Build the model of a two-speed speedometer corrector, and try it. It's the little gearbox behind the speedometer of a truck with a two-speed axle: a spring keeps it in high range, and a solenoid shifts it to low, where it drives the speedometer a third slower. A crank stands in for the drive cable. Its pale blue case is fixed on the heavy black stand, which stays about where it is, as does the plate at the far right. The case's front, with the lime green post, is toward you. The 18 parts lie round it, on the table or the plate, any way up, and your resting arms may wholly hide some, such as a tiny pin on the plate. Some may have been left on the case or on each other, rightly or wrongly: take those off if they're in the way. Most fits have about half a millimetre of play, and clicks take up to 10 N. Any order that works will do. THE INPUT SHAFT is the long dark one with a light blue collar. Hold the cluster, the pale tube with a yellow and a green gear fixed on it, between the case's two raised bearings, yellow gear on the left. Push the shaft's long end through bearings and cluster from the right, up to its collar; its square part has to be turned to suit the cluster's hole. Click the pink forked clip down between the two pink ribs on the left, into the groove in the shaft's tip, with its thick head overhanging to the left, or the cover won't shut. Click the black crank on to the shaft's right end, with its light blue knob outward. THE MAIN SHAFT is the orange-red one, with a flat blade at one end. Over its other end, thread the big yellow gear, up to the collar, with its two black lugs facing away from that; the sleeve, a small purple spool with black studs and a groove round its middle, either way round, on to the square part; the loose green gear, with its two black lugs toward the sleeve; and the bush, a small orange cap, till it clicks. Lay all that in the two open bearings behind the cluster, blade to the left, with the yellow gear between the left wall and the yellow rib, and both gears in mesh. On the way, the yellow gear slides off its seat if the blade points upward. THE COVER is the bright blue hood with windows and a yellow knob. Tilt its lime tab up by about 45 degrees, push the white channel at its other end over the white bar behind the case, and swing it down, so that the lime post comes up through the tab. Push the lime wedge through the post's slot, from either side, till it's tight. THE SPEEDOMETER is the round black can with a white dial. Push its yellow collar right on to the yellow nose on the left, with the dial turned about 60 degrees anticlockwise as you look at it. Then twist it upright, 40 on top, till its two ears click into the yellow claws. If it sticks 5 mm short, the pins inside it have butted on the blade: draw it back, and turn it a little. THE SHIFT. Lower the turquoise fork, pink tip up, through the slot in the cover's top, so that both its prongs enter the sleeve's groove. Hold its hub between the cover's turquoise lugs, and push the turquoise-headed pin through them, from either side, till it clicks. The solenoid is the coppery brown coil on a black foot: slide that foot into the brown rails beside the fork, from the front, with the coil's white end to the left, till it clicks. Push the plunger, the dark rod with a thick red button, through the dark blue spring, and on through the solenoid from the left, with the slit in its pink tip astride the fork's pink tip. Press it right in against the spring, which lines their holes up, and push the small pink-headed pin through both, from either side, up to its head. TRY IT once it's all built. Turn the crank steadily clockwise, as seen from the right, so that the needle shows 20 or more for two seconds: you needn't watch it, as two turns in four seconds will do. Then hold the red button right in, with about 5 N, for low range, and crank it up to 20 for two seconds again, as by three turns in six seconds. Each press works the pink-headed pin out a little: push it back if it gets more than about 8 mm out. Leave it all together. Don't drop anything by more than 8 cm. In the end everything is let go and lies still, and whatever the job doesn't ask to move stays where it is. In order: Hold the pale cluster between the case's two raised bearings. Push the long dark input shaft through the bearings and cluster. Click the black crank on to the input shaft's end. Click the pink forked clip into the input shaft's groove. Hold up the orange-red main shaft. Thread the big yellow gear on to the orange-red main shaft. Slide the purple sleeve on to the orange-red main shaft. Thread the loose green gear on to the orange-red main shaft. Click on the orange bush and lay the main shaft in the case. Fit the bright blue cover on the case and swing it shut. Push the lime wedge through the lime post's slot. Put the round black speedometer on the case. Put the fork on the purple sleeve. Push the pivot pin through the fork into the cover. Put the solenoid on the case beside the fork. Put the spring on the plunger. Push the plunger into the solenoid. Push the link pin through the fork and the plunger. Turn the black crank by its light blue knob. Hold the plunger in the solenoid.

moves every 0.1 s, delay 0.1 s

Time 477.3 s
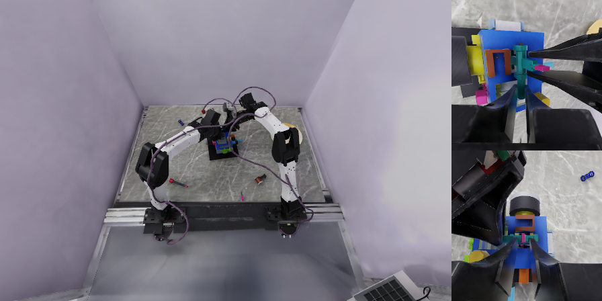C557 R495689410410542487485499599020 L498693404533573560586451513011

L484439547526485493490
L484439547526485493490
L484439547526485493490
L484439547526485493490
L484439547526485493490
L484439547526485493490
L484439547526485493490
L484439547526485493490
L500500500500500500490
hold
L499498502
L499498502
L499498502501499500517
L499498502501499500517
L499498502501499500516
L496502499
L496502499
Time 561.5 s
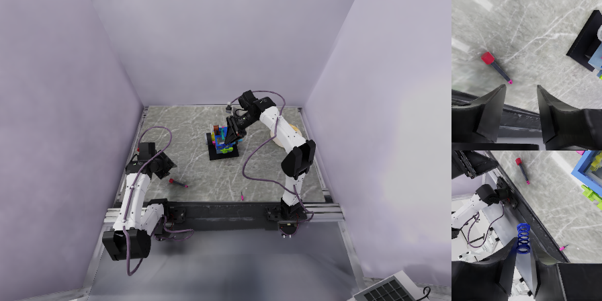C557 R499667375428567483556571542020 L433699355505587549566461564047

L479526494480475504500
L480525493481475505500
L481525494481475506500
L483526493481476507500
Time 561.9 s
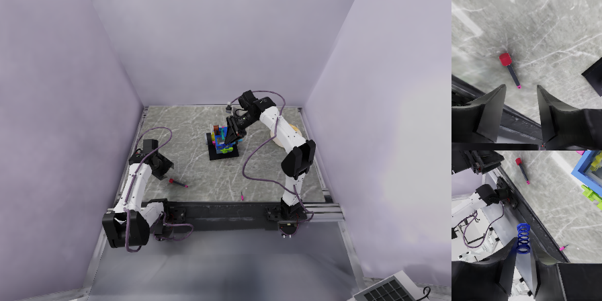C557 R499667375428567483556571542020 L428706353492594532552477582047

L485524493483478507500
L488520493485482506500
L491517493489486505500
L494514494492489504500
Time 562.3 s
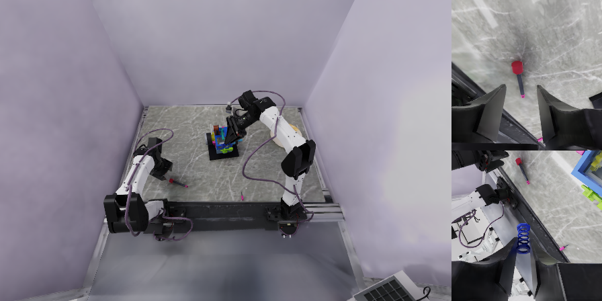C557 R499667375428567483556571542020 L424712353482597516538492592047

L496514494494492503500
L497515494494493502500
L497517493494494501500
L498519493493495501500
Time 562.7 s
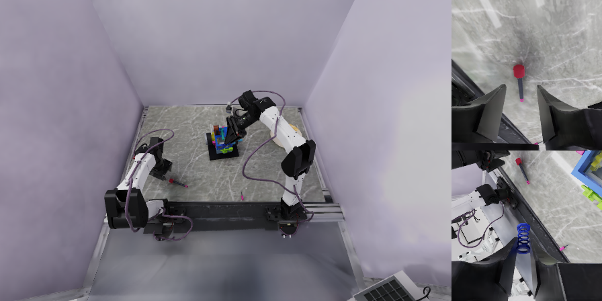C557 R499667375428567483556571542020 L424713353480597514535494594047

L498518492494496501500
L498517491494496501500
L499515490494497501500
L499515489494497501500
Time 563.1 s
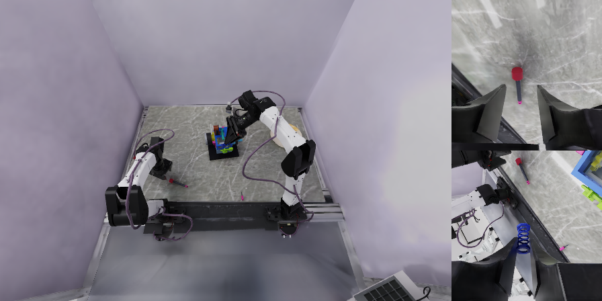C557 R499667375428567483556571542020 L423713354479597514533493594047

L499515488494497501500
L499515488494497500500
L499513489494498500500
L499507494496499500500
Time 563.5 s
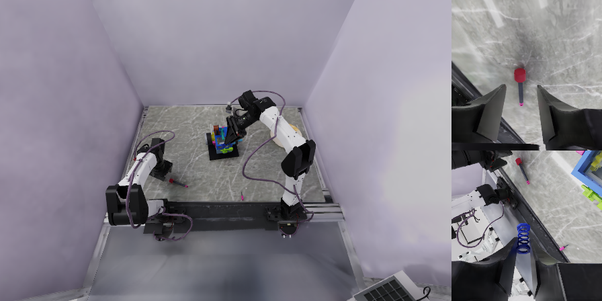C557 R499667375428567483556571542020 L424717352479597510532498595047

L499502498
hold
hold
hold
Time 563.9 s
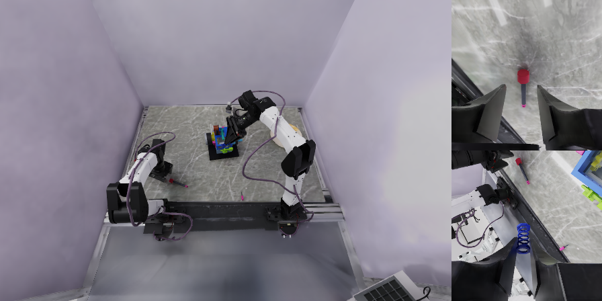C557 R499667375428567483556571542020 L423717351479597508532499595047

L502509500
L503516500
L504521500
L504515502
L504511506
